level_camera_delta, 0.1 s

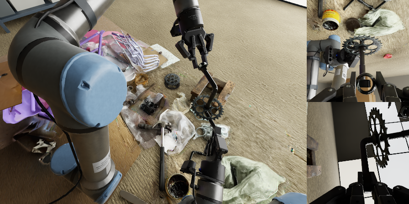R 234 483 204, 29 -14 95, 5 -99 -16, 13. L 165 330 385, 28 63 -72, 94 -4 33, 32. Camera 779, 1 83 56, 100 -1 0

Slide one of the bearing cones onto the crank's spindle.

R500500500500500500488 L505502483500500500468
